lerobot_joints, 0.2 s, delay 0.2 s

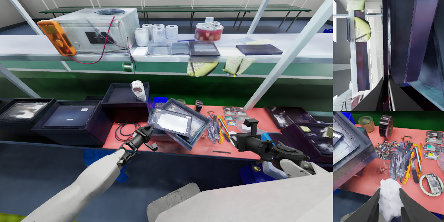R joints 59 -26 -30 154 -67 -45 -36, 271 -357 243, 72 -10 -69, -22 -97 -8, 27. L joints 32 56 -69 -116 -42 3 -7, 494 11 213, 56 -82 -10, -2 10 -99, 7. Torso joints -310. Base. Head -18 50. Camera 170 39 741, 59 -21 -78, -36 -93 -1
{"right_j1.pos": 58.5, "right_j2.pos": -25.6, "right_j3.pos": -29.9, "right_j4.pos": 154.4, "right_j5.pos": -67.4, "right_j6.pos": -45.2, "right_j7.pos": -36.1, "right_grip.pos": 31, "left_j1.pos": 31.8, "left_j2.pos": 55.9, "left_j3.pos": -69.1, "left_j4.pos": -115.6, "left_j5.pos": -42.4, "left_j6.pos": 2.9, "left_j7.pos": -7.1, "left_grip.pos": 8, "t1.pos": -309.9, "forward.pos": 0.0, "left.pos": 0.0, "turn_left.pos": 0.0, "pan.pos": -18.0, "tilt.pos": 49.5}

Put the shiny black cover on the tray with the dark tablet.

{"right_j1.pos": 58.7, "right_j2.pos": -13.5, "right_j3.pos": -34.9, "right_j4.pos": 153.7, "right_j5.pos": -55.5, "right_j6.pos": -50.2, "right_j7.pos": -21.6, "right_grip.pos": 0, "left_j1.pos": 32.4, "left_j2.pos": 56.6, "left_j3.pos": -68.9, "left_j4.pos": -117.0, "left_j5.pos": -41.4, "left_j6.pos": 3.0, "left_j7.pos": -5.1, "left_grip.pos": 0, "t1.pos": -309.9, "forward.pos": 0.0, "left.pos": 0.0, "turn_left.pos": 0.0, "pan.pos": -18.0, "tilt.pos": 49.5}
